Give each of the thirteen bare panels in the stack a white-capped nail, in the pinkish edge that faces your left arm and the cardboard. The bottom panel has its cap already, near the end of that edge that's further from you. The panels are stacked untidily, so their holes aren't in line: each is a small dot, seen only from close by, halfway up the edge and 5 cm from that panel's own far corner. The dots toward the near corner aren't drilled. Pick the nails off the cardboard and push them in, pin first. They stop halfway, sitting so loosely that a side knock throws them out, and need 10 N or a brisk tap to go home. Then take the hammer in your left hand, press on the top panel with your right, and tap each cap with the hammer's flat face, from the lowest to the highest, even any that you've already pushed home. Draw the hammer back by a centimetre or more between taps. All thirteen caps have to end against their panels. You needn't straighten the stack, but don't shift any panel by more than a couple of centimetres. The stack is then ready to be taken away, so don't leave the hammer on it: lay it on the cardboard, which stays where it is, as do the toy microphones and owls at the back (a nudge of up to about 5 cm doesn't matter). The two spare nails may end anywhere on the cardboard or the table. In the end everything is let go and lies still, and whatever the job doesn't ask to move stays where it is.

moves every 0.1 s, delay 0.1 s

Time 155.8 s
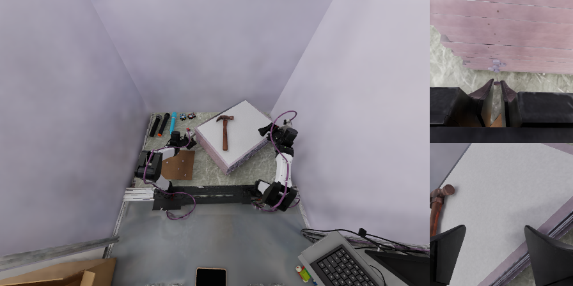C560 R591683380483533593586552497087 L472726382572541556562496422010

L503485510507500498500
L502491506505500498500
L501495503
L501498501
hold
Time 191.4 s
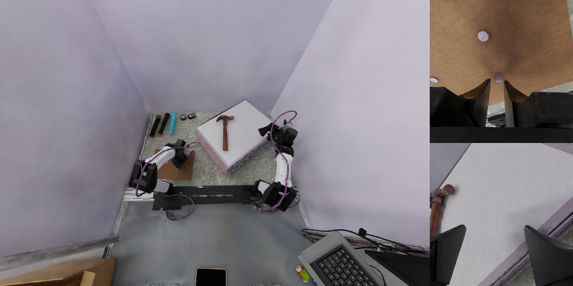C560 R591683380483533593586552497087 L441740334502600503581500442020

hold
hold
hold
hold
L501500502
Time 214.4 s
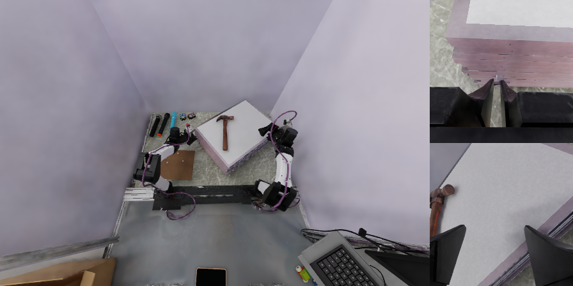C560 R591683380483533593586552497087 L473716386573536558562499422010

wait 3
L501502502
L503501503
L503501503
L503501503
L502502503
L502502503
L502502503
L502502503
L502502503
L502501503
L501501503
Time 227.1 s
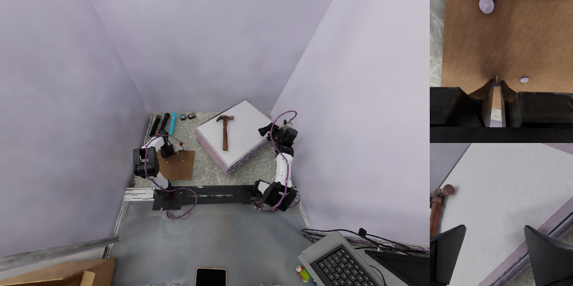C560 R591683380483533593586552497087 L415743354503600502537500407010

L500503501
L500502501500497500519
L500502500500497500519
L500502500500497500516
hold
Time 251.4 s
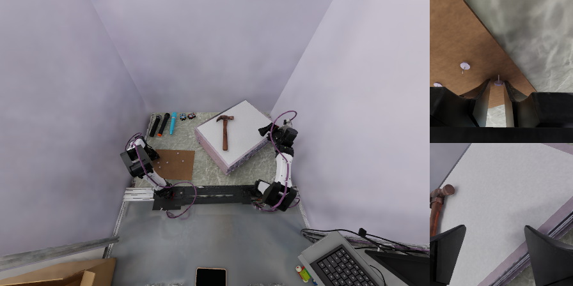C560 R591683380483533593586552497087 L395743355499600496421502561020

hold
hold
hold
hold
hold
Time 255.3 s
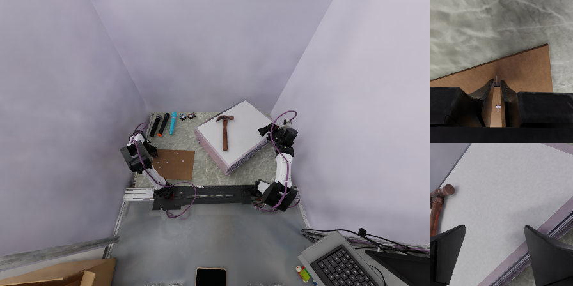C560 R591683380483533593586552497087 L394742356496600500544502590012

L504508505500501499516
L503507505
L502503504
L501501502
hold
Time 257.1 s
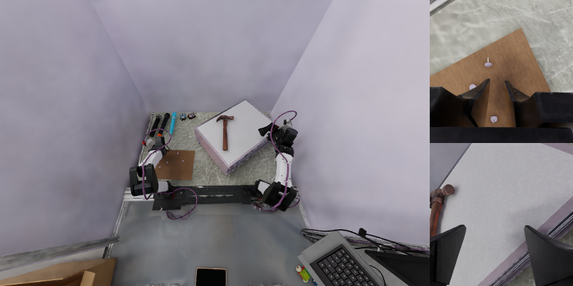C560 R591683380483533593586552497087 L400737356441574533550501587022

L483505504503494506500
L486499502503495505500
L487495502503495505500
L489494502503496504500
L489494501503496504500
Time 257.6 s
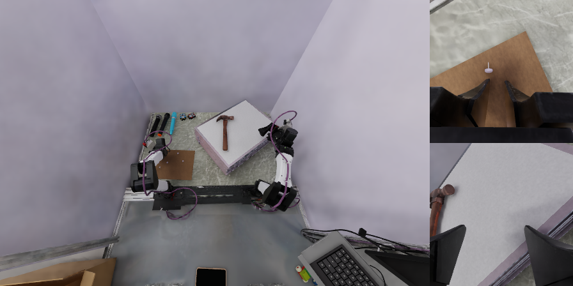C560 R591683380483533593586552497087 L399740357440573532548501587022

L489494500502496504500
L490494500502496504500
L491494500502497504500
L494495501502498503500
L496497501
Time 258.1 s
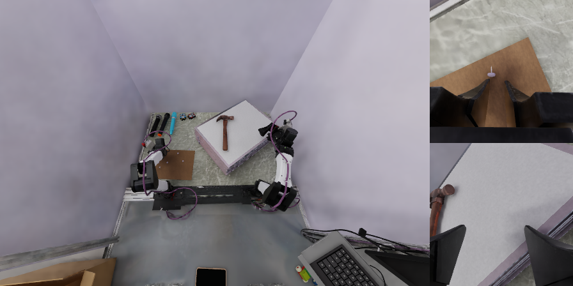C560 R591683380483533593586552497087 L396739357437571532546501589022

L498498500
L500499500
hold
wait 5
L503490496500498500500
L504481491499496500500
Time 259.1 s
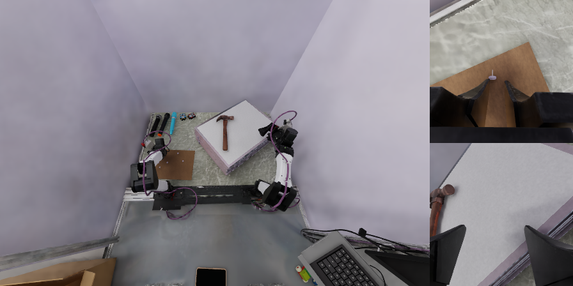C560 R591683380483533593586552497087 L396739357436570532545501589022

L502477498503496500500
L499475509507497501500
L496493509505497500500
L495511503500497499500
L495517499498498499500
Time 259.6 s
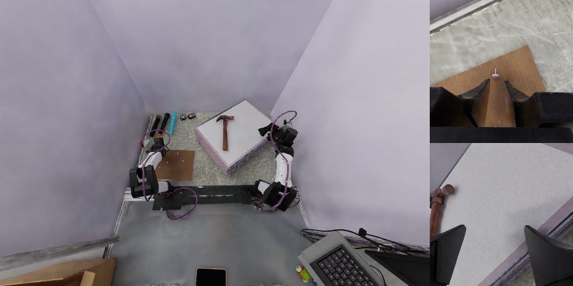C560 R591683380483533593586552497087 L395734356434568533543498590022

L497520496496498499500
L498516495496498499500
L499510498
L499506500
L499505500
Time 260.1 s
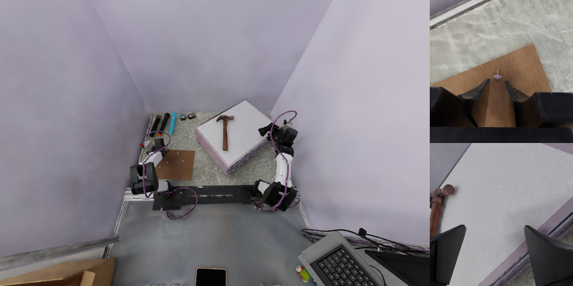C560 R591683380483533593586552497087 L395738355434569530542501591022

L499505500
L499504500
L498502501
L498500501
L499499502
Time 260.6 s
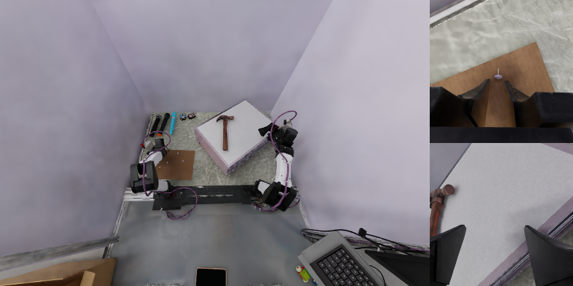C560 R591683380483533593586552497087 L395739354434570528542502591022

L499498502
L500498502
L500498502
L500498502
L500498502
L500498501
L500498501
L498503503
L497507504
L496508504
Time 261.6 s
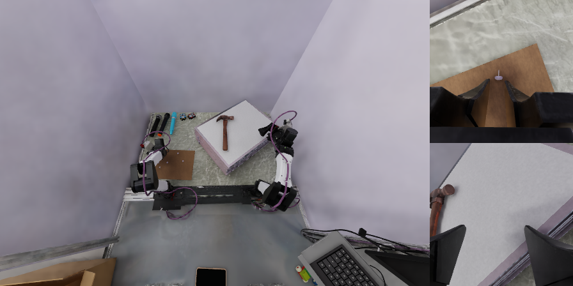C560 R591683380483533593586552497087 L394740355434570528541502591022

L496508504
L498505502
L499504501
L500503499
L500503498
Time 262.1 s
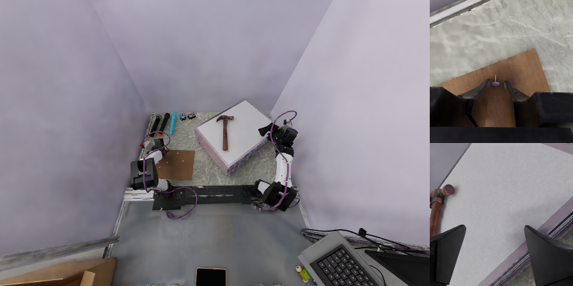C560 R591683380483533593586552497087 L393741356434569529540500592022

L501504497
L501504497
L501504497
L501504496
L502504496
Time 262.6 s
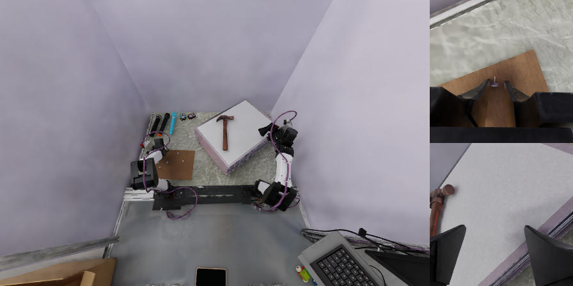C560 R591683380483533593586552497087 L393741357433569529540500592022

L502504496
L502503497
L502502499
L502501500
hold
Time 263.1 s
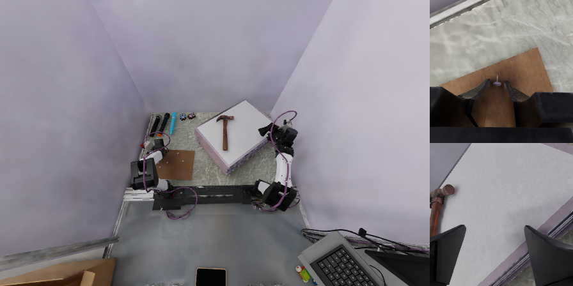C560 R591683380483533593586552497087 L393742356434569528541502591022

hold
L501500500
L502500499
L502500499500500499494
L502500499500500499494
L502500499500500500489
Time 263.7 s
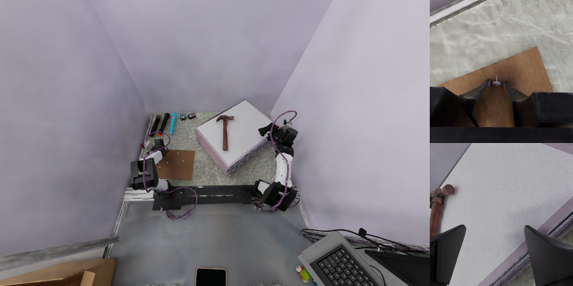C560 R591683380483533593586552497087 L393742356434570529541501591017

L501500499500500500491
L501500498500500500492
L501500498500500500494
L501500498500500500495
L501500498500500500495
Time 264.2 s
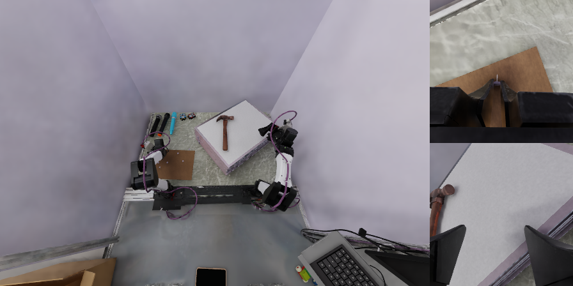C560 R591683380483533593586552497087 L393742356434570529541501591010

L501491496498500500504
L501483495497501499500
L506464505499508502500
L510445520504516504500
L529442532508532507500
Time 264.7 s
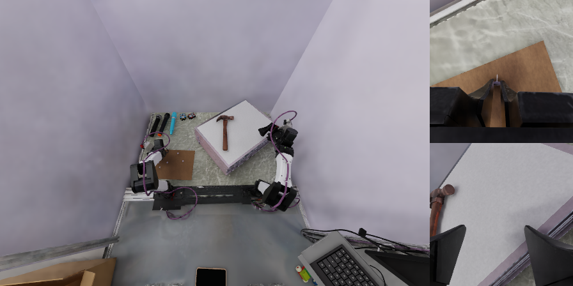C560 R591683380483533593586552497087 L395737354435570529545503589010

L546450536509544508500
L562464531508553508500
L568475528508557508500
L570478527510559508500
L572474530513560507500
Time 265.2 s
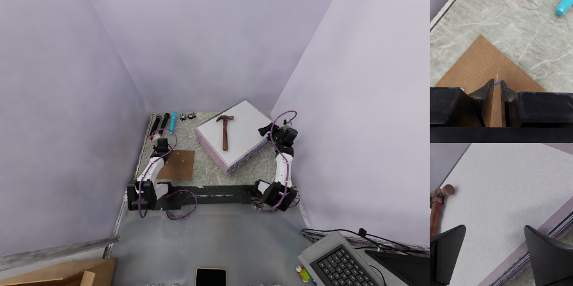C560 R591683380483533593586552497087 L415725362461562568587501550010

L575469531517561505500
L577465531519562503500
L578464528520562501500
L579463525520563499500
L580465522519563497500
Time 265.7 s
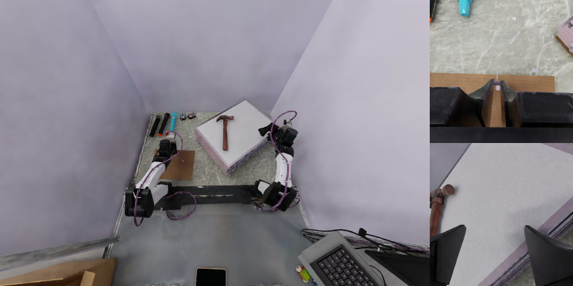C560 R591683380483533593586552497087 L439719369514552584599499484010

L580465520518563495500
L573459527519556494500
L566453533521550492500
L553460531518537493500
L542470526514526495500
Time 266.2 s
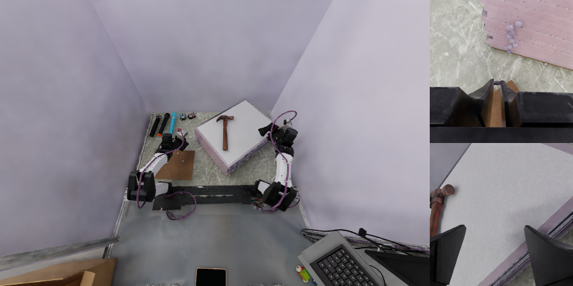C560 R591683380483533593586552497087 L461716376563544564573495432010

L534476520511516496500
L529479520510510497500
L524478521510507497500
L520478522509505497500
L515477521509503498500
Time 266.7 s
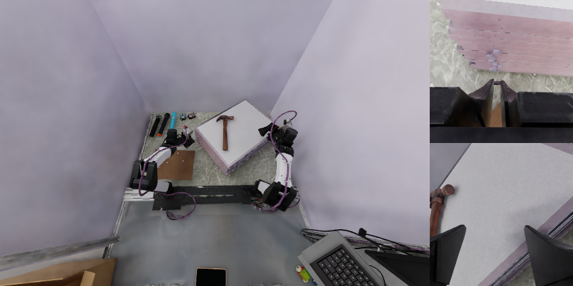C560 R591683380483533593586552497087 L470716379571541557564495423010

L513478519509502498500
L510479517508502498500
L508480516507501498500
L507481516507501497500
L506481515507501497500
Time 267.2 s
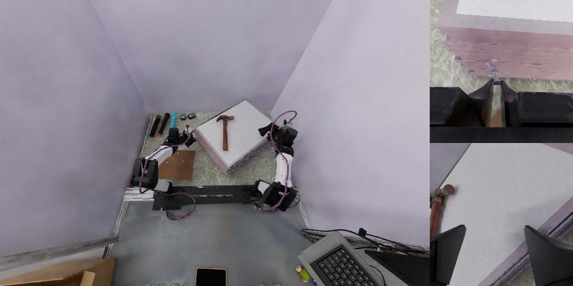C560 R591683380483533593586552497087 L472715381572541557563497423010

L506482514507501497500
L506482513507501498500
L506483512506501498500
L505487508505501498500
L503493504
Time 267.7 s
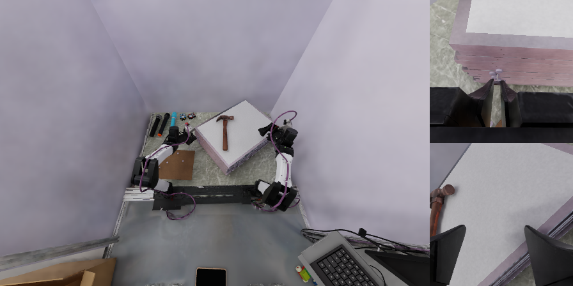C560 R591683380483533593586552497087 L473710384572536559563500422010

hold
L500503498
L500503497
L500503497
L500503497
L500503498
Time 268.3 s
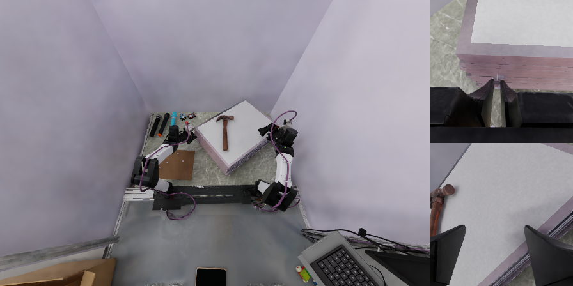C560 R591683380483533593586552497087 L474709385573535559563501422010

L500503498
L500503498
L499503498
L499503498
L500503499
L501504500
L501504500
L501504500
L501502499
L501502499
